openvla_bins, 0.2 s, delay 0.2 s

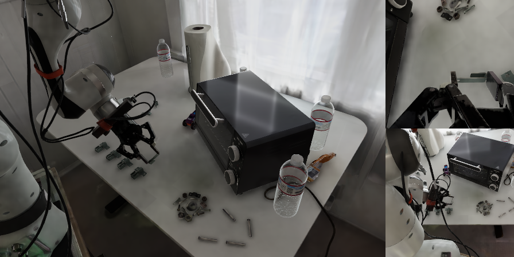R -135 89 859, 67 74 6, -74 67 5, 45. Camera 647, -9 -78 -62

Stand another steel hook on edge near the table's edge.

129 139 118 104 112 130 13
